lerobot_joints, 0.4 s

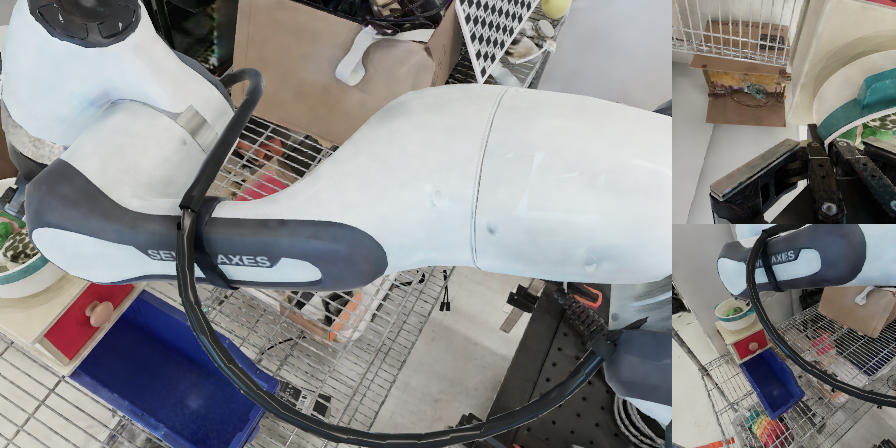R joints 27 61 -22 -48 22 138 -6, 887 254 303, 51 12 -85, -25 97 -1, 6. Camera 393 402 847, 29 -45 -84, -84 -54 0
{"j1.pos": 27.0, "j2.pos": 61.0, "j3.pos": -22.0, "j4.pos": -48.2, "j5.pos": 22.3, "j6.pos": 137.5, "j7.pos": -5.8, "grip.pos": 7}

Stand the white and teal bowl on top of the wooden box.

{"j1.pos": 27.0, "j2.pos": 61.8, "j3.pos": -21.7, "j4.pos": -49.1, "j5.pos": 23.0, "j6.pos": 140.3, "j7.pos": -6.3, "grip.pos": 0}
